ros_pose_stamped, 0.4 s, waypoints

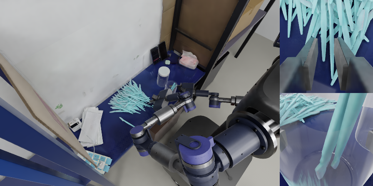R 433 -25 60, 83 48 -28, 50 -87 0, 84. L 463 158 78, 60 24 -77, 37 -93 0, 17. Camera 85 635 1160, 38 -38 -84, -70 -71 0
right_pose: {position: {x: 0.4334, y: -0.0248, z: 0.0601}, orientation: {x: -0.771, y: -0.206, z: -0.582, w: 0.154}}
right_gripper: {position: 0.0842}
left_pose: {position: {x: 0.4629, y: 0.1582, z: 0.0778}, orientation: {x: -0.923, y: -0.175, z: -0.336, w: 0.065}}
left_gripper: {position: 0.0174}

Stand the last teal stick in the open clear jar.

right_pose: {position: {x: 0.4332, y: -0.0257, z: 0.0583}, orientation: {x: -0.780, y: -0.202, z: -0.573, w: 0.148}}
right_gripper: {position: 0.0801}
left_pose: {position: {x: 0.4728, y: 0.1645, z: 0.0517}, orientation: {x: -0.921, y: -0.180, z: -0.338, w: 0.064}}
left_gripper: {position: 0.0162}
